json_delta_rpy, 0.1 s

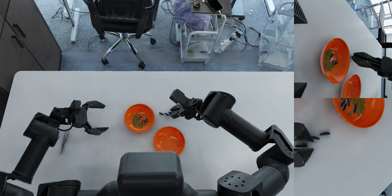R 439 -138 24, 24 40 -88, 86 -52 0, 13. L 401 175 63, 17 -85 -50, -98 -19 0, 108. Camera 11 3 1150, 41 -1 -91, -2 -100 0

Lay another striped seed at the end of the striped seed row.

{"right": {"position": {"x": 0.5, "y": -0.6, "z": 1.2}, "rotation": {"roll": -0.1, "pitch": -0.1, "yaw": -0.1}}}
